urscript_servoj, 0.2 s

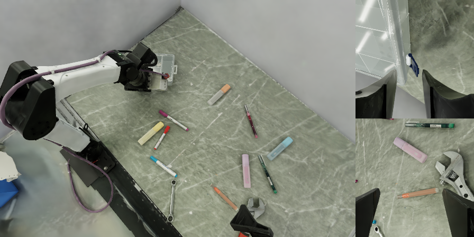R joints 20 34 25 -20 8 39, 239 -220 142, 86 17 -48, -12 -86 -50, 89. L joints 7 92 55 -38 -12 56, 298 404 51, 24 23 -94, -70 -63 -33, 35. Camera 162 4 748, 21 22 -95, 72 -69 0
servoj([0.3475, 0.6008, 0.4313, -0.3476, 0.1409, 0.6720]) # right
rq_move(0) # right
servoj([0.1238, 1.6139, 0.9685, -0.6620, -0.2110, 0.9854]) # left
rq_move(154) # left

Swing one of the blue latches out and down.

servoj([0.1191, 1.6328, 0.9559, -0.6148, -0.2241, 0.9667]) # left
rq_move(150) # left
